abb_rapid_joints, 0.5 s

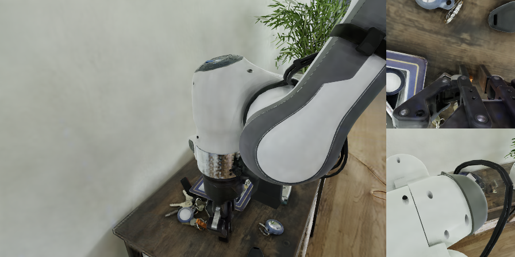R joints 0 31 11 -119 -13 150 7, 569 117 13, 0 -1 -100, -22 98 -1, 20. Camera 400 420 427, 54 -71 -45, -82 -57 -8
MoveAbsJ [-0.4,30.8,11.4,-119.2,-13.2,149.8,7.3], vmax, fine, tool0;
g_MoveTo 20.3;

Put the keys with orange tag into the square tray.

MoveAbsJ [0.0,31.1,11.5,-118.4,-13.2,149.3,7.8], vmax, fine, tool0;
g_MoveTo 0.3;
